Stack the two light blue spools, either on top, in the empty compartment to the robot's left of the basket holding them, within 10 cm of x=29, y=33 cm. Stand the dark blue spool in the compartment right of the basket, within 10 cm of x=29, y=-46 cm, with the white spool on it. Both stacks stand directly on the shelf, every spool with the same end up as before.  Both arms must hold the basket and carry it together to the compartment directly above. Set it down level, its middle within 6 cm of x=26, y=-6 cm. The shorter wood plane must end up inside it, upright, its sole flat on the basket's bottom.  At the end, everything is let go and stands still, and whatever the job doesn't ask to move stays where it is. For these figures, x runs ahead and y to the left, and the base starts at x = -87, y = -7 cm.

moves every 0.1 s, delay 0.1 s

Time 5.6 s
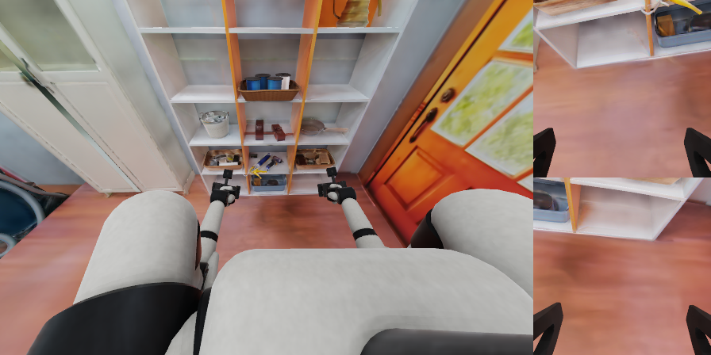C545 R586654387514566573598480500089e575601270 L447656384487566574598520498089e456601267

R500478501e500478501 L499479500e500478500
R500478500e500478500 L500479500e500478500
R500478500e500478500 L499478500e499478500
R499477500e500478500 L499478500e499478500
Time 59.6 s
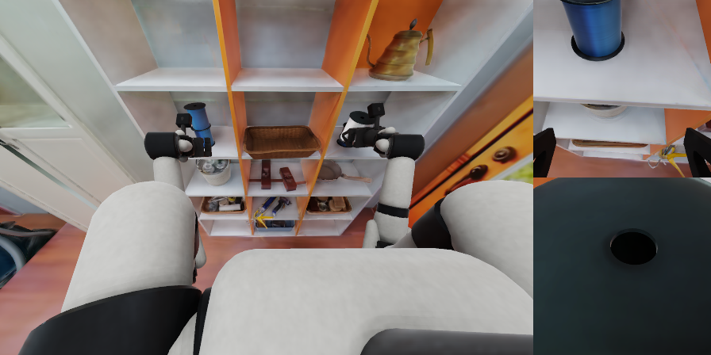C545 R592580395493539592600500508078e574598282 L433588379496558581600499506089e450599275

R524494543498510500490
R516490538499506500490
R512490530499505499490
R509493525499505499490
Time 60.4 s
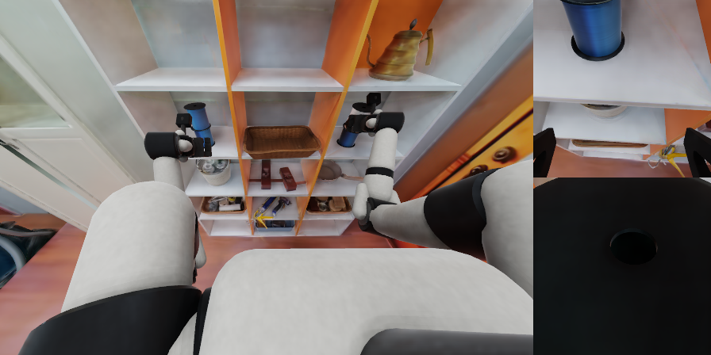C545 R603581419507544589600501492078e570581301 L433588379496558581600499506089e450599275

R507493522499504499490
R507495519499503499490
R506497517499503499490
R504504510497502499490
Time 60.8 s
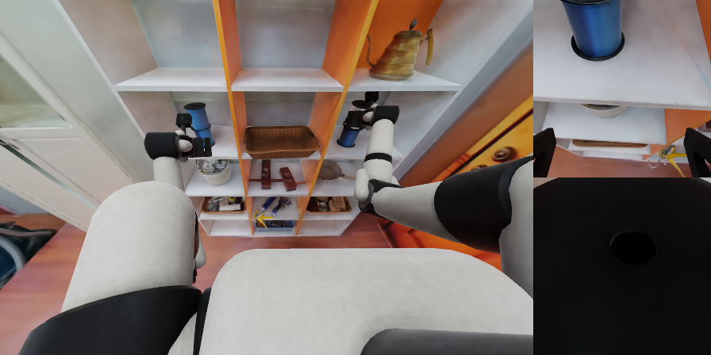C545 R606581427511547588599501487078e569573306 L433588379496558581600499506089e450599275

R501509504495501499490
R501505501497500499490
R501504500
R501502499
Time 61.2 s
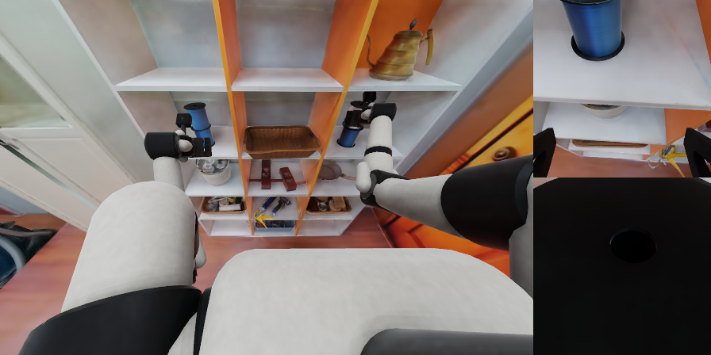C545 R606582428511549586599501487078e569569308 L433588379496558581600499506089e450599275

R501503499
R501502499
R501502499
R501502499
R501502499
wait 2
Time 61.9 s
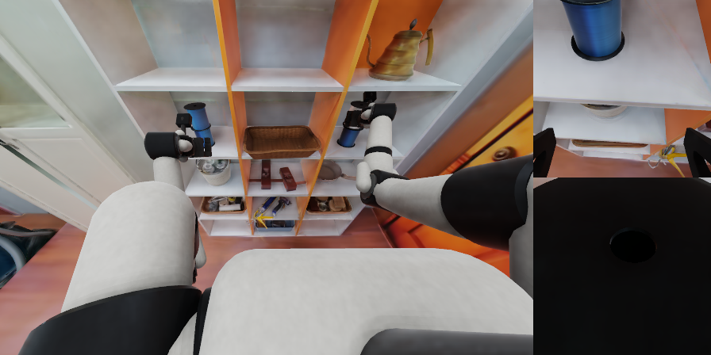C545 R606582428511549586599500487078e569569308 L433588379496558581600499506089e450599275

R500501500499500500514
R500501500499501500513
R500500500500500500512
R500497500
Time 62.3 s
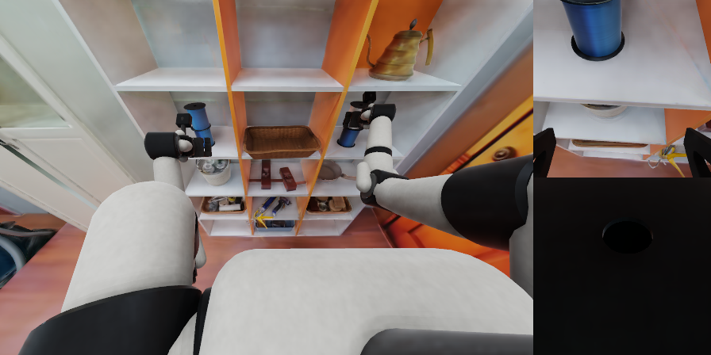C545 R606584428512550586599500487089e569569308 L433588379496558581600499506089e450599275

R500497500
R499497501
R499497501
R499497493
R499498485
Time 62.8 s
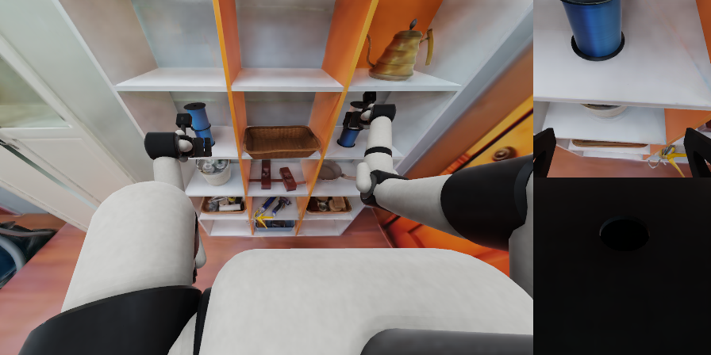C545 R607582427512549586599499486089e569571307 L433588379496558581600499506089e450599275

R498500480
R498506477
R496505468
R495504461
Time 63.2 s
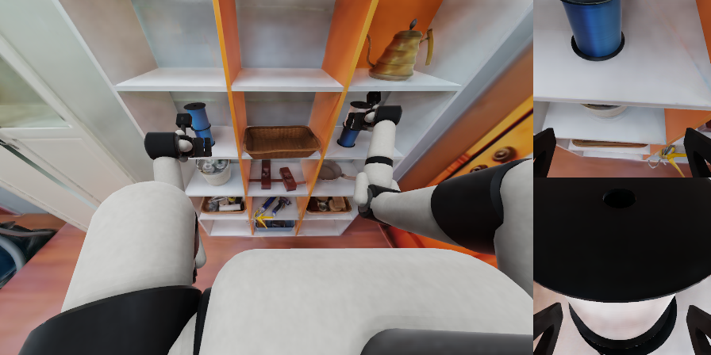C545 R606581419512549586599500486089e569578302 L433588379496558581600499506089e450599275

R492509459499498500500
R489516460499495500500
R482524460500490500500
R478529458501487501500
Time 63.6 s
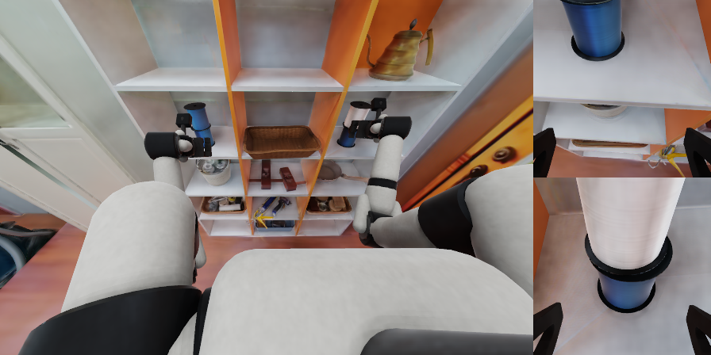C545 R601584401507547588600499493089e571593289 L433588379496558581600499506089e450599275

R470532462500486501500
R465529467500486500500
R453524474501485500500
R448521478501486501500
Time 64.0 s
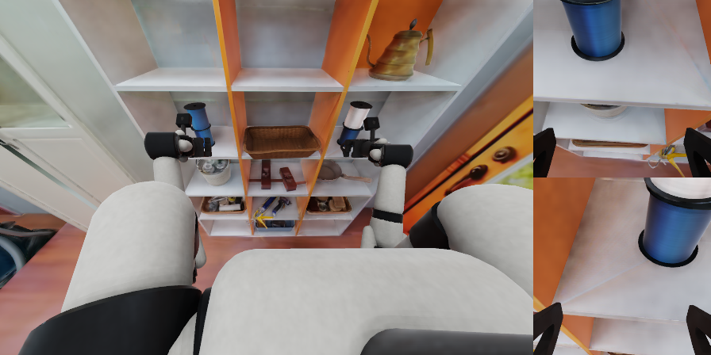C545 R588594388490546588599498512089e572604272 L433588379496558581600499506089e450599275

R441523480500485501500
R441522480500485501500
R441521480500494501500
R443521480500502501500
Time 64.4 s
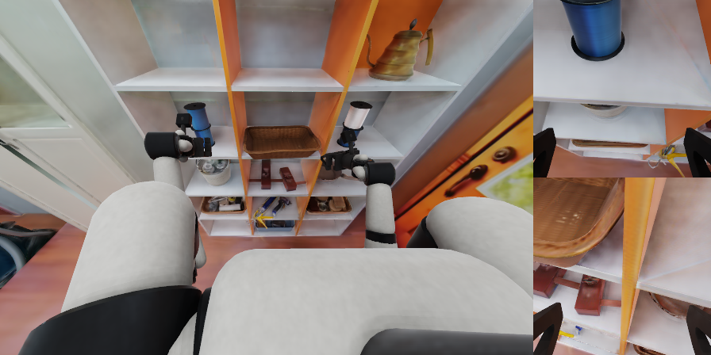C545 R564603380475546585596499529089e569609261 L433588379496558581600499506089e450599275

R449517482500506501500e477508479
R459515485500506500500e482504482
R469510490500504500500
R478507493
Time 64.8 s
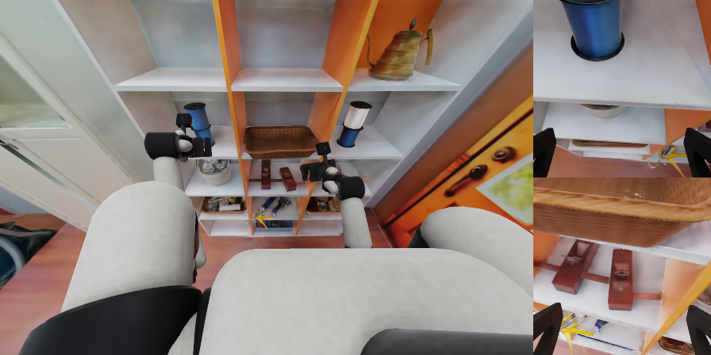C545 R543609374479546586597500524089e562611255 L433588379496558581600499506089e450599275

R495503498
R499502499
hold
hold
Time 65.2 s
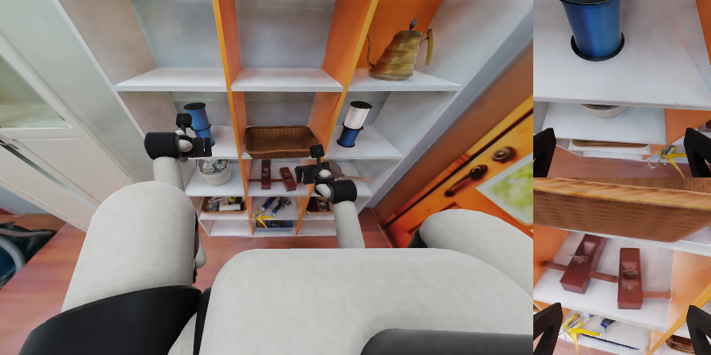C545 R542610373481546587598500522089e560612253 L433588379496558581600499506089e450599275

R501507500e498507499 L500507500e500506501
R501514500e498514499 L500514500e500513501
R500520500e499519499 L500520500e500519501
R499523500e499521499 L500521500e500520501
R499522500e499522499 L500521500e500521501
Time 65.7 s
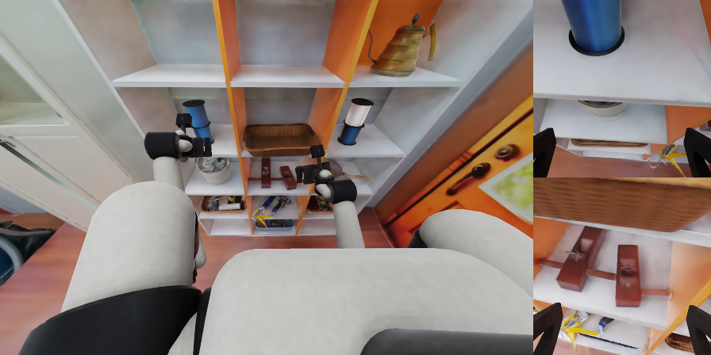C546 R543609371482546587598499521089e559611251 L433587377496558581600499506089e450598273

R499523500e499522499 L499521500e500521501
R499523500e500522499 L500522500e500521501
R499523500e500522499 L500522500e500521501
R499523500e500522499 L500521501e500521501
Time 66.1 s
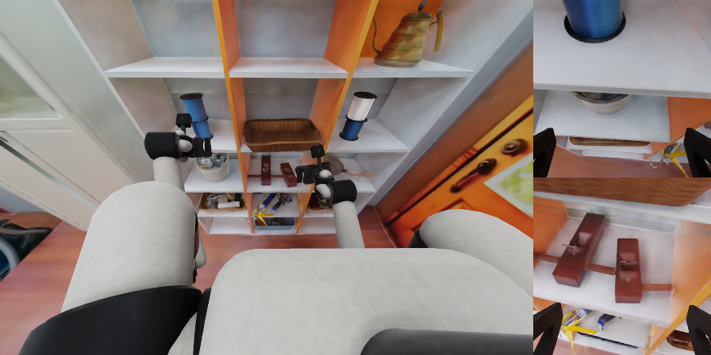C546 R542610371482546587598499521089e558612251 L431588377495558581600500506089e448599273

R499523500e500522499 L500521501e499521501
R499523500e500522499 L500522500e499521501
R499523500e500522499 L500522500e500522501
R499523500e500522499 L500521501e500522501
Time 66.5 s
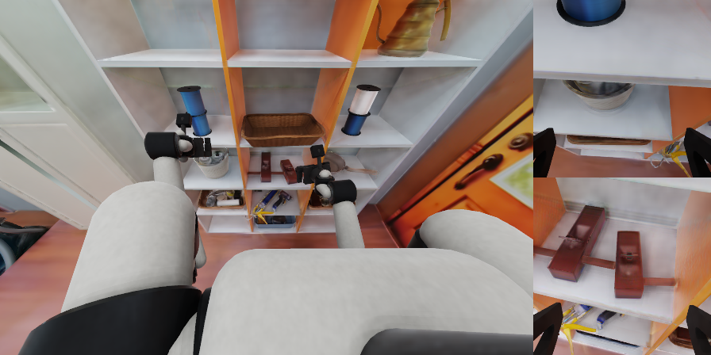C546 R544614370482546587598499520089e560615250 L434592376496558581600499505089e450603272

R499523500e500522499 L500521500e500521501
R499523500e500522499 L500522500e500522501
R499522500e500522499 L500522500e500522501
R499522500e500523499 L500521500e500522501
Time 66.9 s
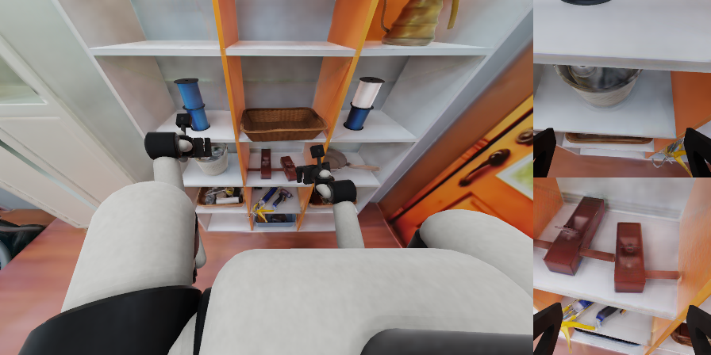C546 R543611371482546587598499521089e559613250 L433589376495558581600500506089e450600273

R499522500e500522499 L500521500e499521501
R499522500e500522499 L500522500e499521501
R499522500e500522499 L501522500e500521501
R499522500e500522499 L500522500e500522501
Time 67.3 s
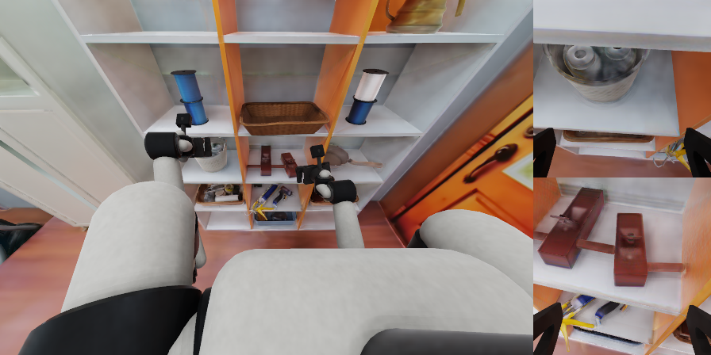C546 R542613371483546587598499520089e556614251 L431590378497558581600499505089e447601274

R499522500e500522499 L500521500e500522501
R499522500e500522499 L500522500e500521501
R500522500e500522499 L500522500e500522501
R500522500e500522499 L500522500e500521501
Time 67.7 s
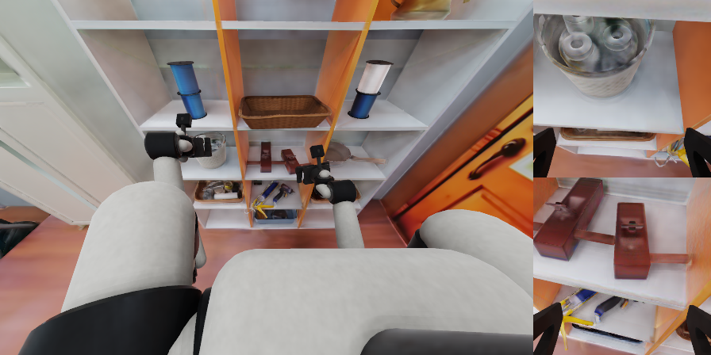C546 R545611371482546587598499520089e560612250 L435589377496558581600499505089e451599273

R500522500e500522499 L500521500e499521501
R500522500e500522499 L499521500e499521501
R500516500e500517499 L500515501e500515502
R500510500e500511499 L500509501e500510501
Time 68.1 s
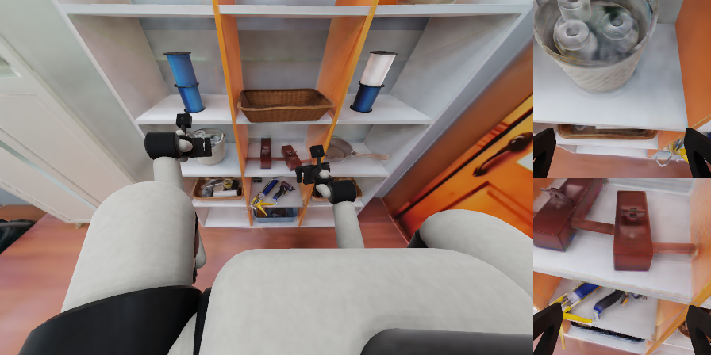C546 R541612372482546587598499520089e556612251 L431589378496558581600499505089e447599275

R500504500e500506500 L500505500e500505501
R500502500e500506500 L500504500e499504501
R500504500e500506500 L500503500e499505502
R500503500e500506500 L500504500e500505502
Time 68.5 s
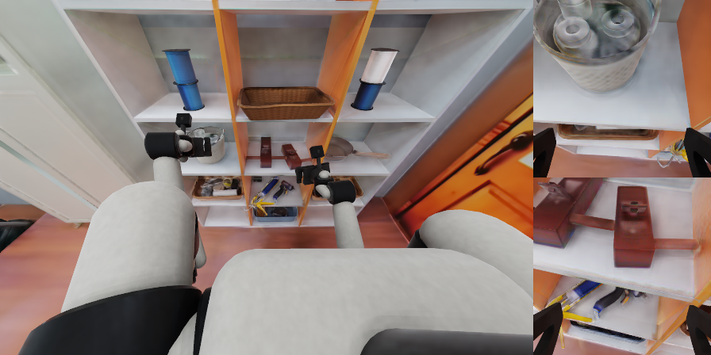C546 R543615371483546587598499520089e557616250 L432592378496558582600500505089e448603274

R500502500e500505500 L500504500e500504501
R500502500e500505500 L500504500e499504502
R500503500e500506500 L500503500e499504502
R500504500e501507501 L500504500e499505502
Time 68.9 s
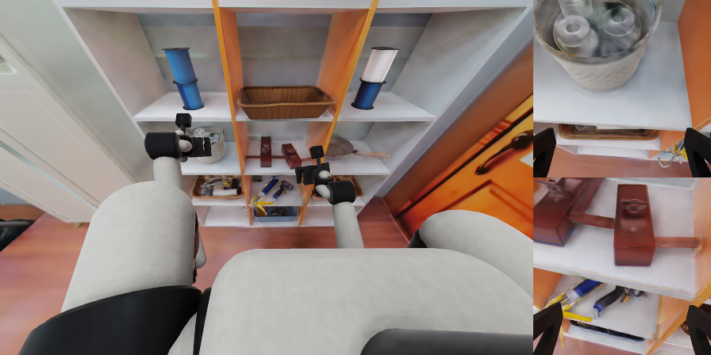C546 R543615371483546587598499520089e557616250 L432591378496558582600500505089e448602274

R500503500e501506500 L501505500e499505502
R500502500e501505500 L501505500e500504501
R501502500e501505500 L501504500e499504502
R501503500e501506501 L500503500e499504502
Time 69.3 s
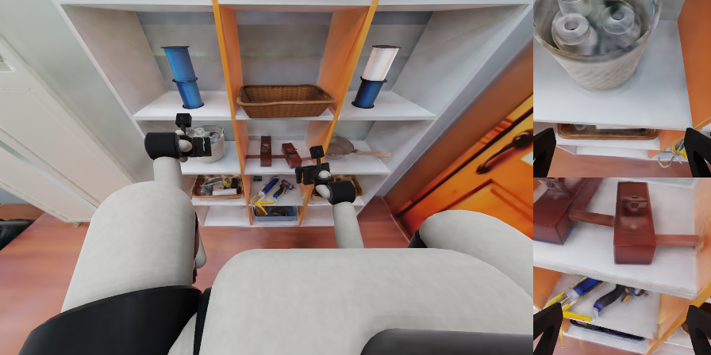C546 R543611372482546587598499521089e558612251 L432587378495557582600500506089e449599274

R501503500e500507501 L500504500e499505502
R501503500e500507501 L500505500e500505502
Re501504500 L500505499e500503501
Re501503501 L500503499e499502501
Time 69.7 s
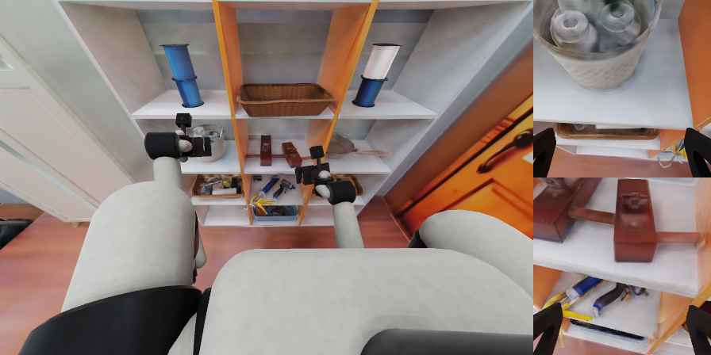C546 R543611371482546587598500521089e558611251 L432587378495557582600500506089e449598274

Re501503501 Le499501502
Re501503501 Le499501502
Re501503500 Le499501502
hold
hold
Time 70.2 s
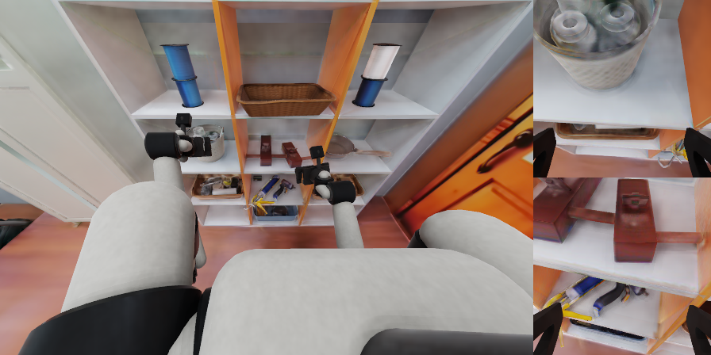C546 R543611371482546587598500521089e558611252 L433587378496557582600500506089e449598274

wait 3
R499503513497501499495
R497505526493501499495
R495505547488501498500
R495502559485501497500
